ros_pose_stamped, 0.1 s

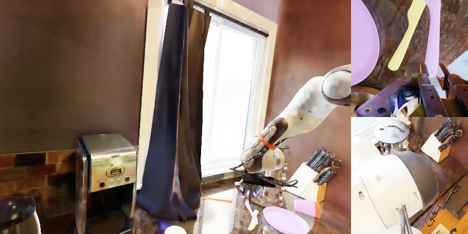R 522 -157 64, 6 -7 -100, 68 73 -1, 19. Camera 50 619 538, 84 -54 -10, -54 -84 8
pose: {position: {x: 0.5225, y: -0.1573, z: 0.0644}, orientation: {x: 0.368, y: 0.929, z: -0.020, w: 0.043}}
gripper: {position: 0.0192}

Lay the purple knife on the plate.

pose: {position: {x: 0.5224, y: -0.1579, z: 0.0655}, orientation: {x: 0.375, y: 0.926, z: -0.021, w: 0.042}}
gripper: {position: 0.0000}
